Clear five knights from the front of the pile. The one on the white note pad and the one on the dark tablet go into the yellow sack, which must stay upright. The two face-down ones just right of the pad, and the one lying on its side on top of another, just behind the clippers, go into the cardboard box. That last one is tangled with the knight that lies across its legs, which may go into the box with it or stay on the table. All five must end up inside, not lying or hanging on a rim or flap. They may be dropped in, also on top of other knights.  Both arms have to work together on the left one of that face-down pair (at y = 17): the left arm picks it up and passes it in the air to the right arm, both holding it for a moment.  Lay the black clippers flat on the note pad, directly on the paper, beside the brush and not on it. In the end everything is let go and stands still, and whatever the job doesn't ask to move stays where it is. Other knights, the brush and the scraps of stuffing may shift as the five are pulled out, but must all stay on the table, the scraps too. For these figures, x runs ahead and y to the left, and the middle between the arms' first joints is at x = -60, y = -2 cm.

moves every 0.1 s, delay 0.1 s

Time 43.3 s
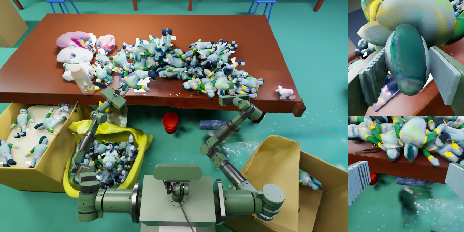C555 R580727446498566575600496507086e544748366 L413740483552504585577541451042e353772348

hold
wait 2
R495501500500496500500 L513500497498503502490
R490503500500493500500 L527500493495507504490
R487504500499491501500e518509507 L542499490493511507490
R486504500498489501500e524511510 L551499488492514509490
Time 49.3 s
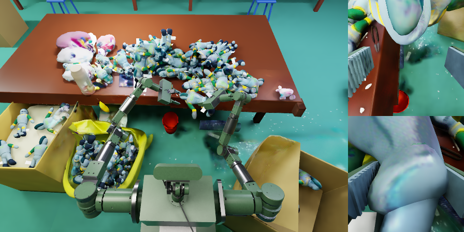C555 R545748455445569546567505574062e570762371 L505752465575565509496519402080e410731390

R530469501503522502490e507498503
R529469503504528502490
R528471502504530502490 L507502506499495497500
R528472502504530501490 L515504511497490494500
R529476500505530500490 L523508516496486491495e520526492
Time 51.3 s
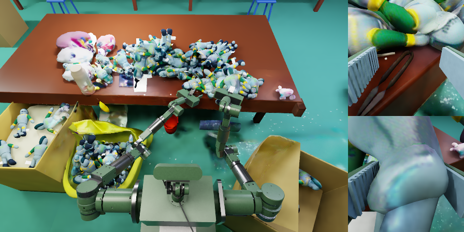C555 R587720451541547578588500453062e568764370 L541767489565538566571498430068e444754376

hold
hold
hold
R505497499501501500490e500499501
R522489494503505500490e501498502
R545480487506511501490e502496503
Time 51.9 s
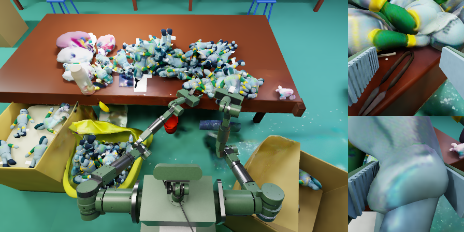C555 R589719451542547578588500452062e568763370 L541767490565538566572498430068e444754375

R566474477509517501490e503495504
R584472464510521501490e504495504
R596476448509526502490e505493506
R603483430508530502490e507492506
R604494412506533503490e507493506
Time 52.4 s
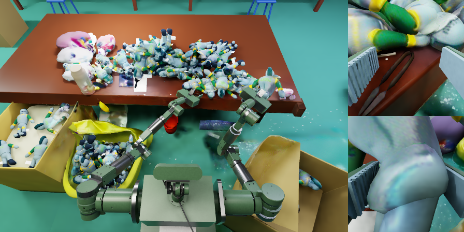C555 R632706430570536562563512423062e570761372 L541767490565538566572498430068e444754375

R598507395503535505490e508492506
R584520382500536506490e508492506
R566531374498536508490e508493505
R545539373495534509490e508493505
R524544378493532511490e507494505
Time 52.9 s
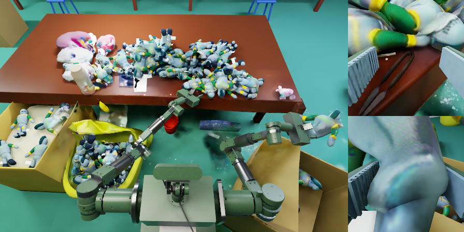C555 R676715368590544506500515401062e575757375 L541767490565538566572498430068e444754375

R506544389493528512490e507494505
R493539405493524511490e506494504
R486533424493520510490e505496503
R485524446495514508490e505497502
R490513470497507505490e504497502
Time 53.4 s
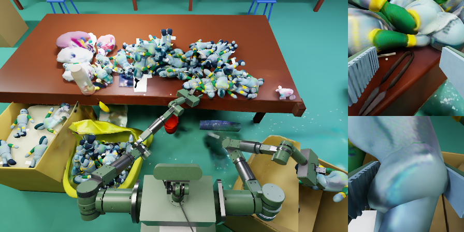C555 R676735316571558461454497411062e578754377 L541767490565538566572498430068e444754375

R496504490499502502490e502498502
hold
hold
hold
hold
R500500500500500500524
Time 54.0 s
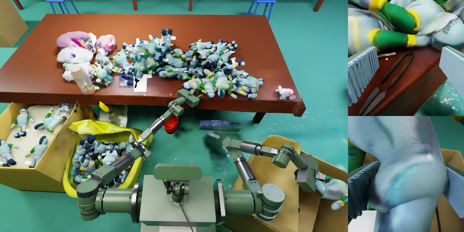C555 R674737310568559457450495414062e578754377 L541767490565538566572498430068e444754375

R500500500500500500524
R500500500500500500517
hold
hold
hold
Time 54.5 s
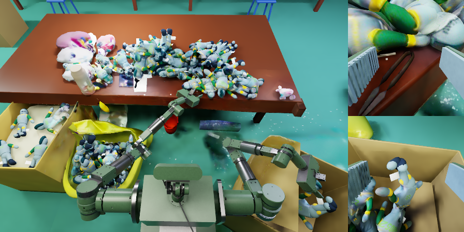C555 R674737310568559457450495414085e578754377 L541767490565538566572498430068e444754375

hold
hold
hold
hold
L502503504500500500486
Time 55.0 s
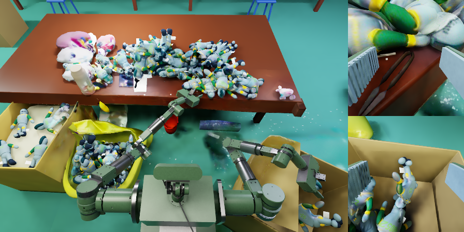C555 R674737310568559457450495414085e578754377 L541767490565538566572498430068e444754376

L504506508500500500486
L506507512501500500493
L507508514e507471510
L507509511e507470510
L504509509
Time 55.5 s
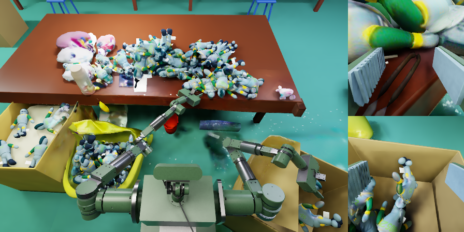C555 R674737310568559457450495414085e578754377 L544771495565537566572499430053e447746378

L503508505
L503506502
L501504501499496500468
L499501500499492500468
L499501500501486501484
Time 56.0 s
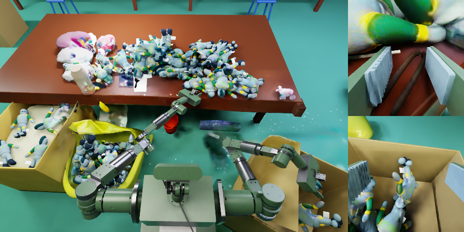C555 R674737310568559457450495414085e578754377 L544774497562537569575498434031e452740378

L499502500501481501500
L497501497501477501500
L495499494502476501500
L497498497502486501500
L499497501502498501500
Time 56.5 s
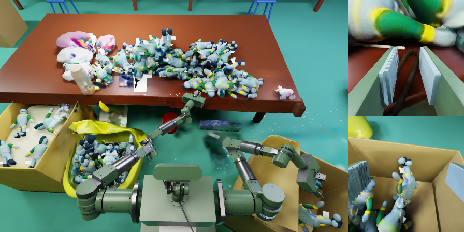C555 R674737310568559457450495414085e578754377 L544774496538537585592498460023e456743375

L502499503500514501500
L503500504500525500500
L499500503500523498500
L498499502499519499500
L498498502499511499478
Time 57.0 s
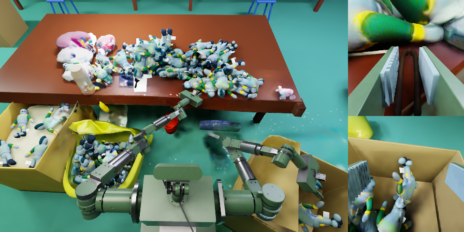C555 R674737310568559457450495414085e578754377 L545775496560537571577499436022e448739380

L498496502500506498478e500487504
L499497501500502498481
L500499501499500499481
L500500501500500500481
hold
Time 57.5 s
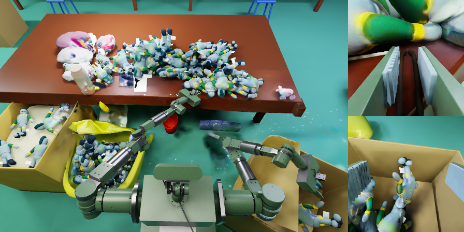C555 R674737310568559457450495414085e578754377 L544774497565537566571499430020e447734382

hold
hold
hold
L497498498
L495496496
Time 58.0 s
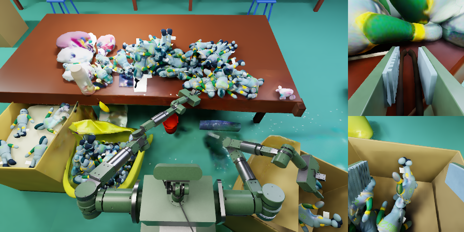C555 R674737310568559457450495414085e578754377 L545774497565537566572498430020e446734383

L492492496
L490488496
L489482497e485520498
L488478497e489519496
L482476500499499500490
